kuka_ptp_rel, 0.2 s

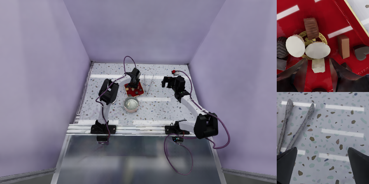R joints 11 69 41 6 0 4, 376 -227 182, 91 18 -38, 16 -98 -8, 88. L joints -30 123 91 -36 -3 -9, 402 68 29, 35 -15 -92, -36 -93 2, 39. Camera -177 48 959, 49 -3 -87, 0 -100 3

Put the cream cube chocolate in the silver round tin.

L: PTP_REL {A1 -0.16, A2 -0.03, A3 -0.03, A4 -0.12, A5 -0.04, A6 0.13}
L: GRIP(37.0)
